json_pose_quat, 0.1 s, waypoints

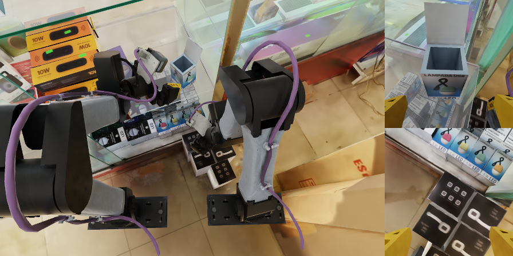R 258 -61 354, 28 33 -90, 79 -61 2, 75. L 371 51 578, 57 -71 -41, -76 -65 6, 86. Camera 8 -5 1116, 35 -2 -94, -3 -100 1
{"right": {"position": [0.258, -0.061, 0.354], "rotation": [0.089, -0.875, -0.432, -0.202], "gripper": 0.075}, "left": {"position": [0.371, 0.051, 0.578], "rotation": [0.251, 0.770, -0.337, 0.480], "gripper": 0.086}}

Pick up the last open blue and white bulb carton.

{"right": {"position": [0.244, -0.081, 0.414], "rotation": [0.175, -0.858, -0.454, -0.167], "gripper": 0.076}, "left": {"position": [0.373, 0.055, 0.567], "rotation": [0.219, 0.759, -0.362, 0.495], "gripper": 0.087}}
